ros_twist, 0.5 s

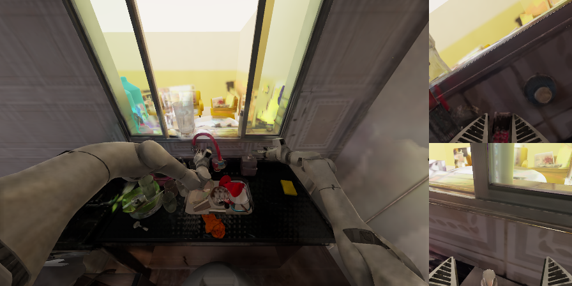R 742 -286 239, 84 34 -42, 38 -93 0, 99. L 796 124 188, 97 10 -20, -2 -86 -52, 23. Base. Camera 59 26 743, 84 0 -55, 0 -100 0

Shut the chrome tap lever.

right_twist: {linear: {x: 0.000, y: 0.000, z: 0.000}, angular: {x: 0.00, y: 0.00, z: 0.00}}
right_gripper: {position: 0.100}
left_twist: {linear: {x: -0.016, y: 0.025, z: 0.013}, angular: {x: -0.51, y: -0.03, z: 0.34}}
left_gripper: {position: 0.022}
cmd_vel: {linear: {x: 0.000, y: 0.000}, angular: {z: 0.000}}
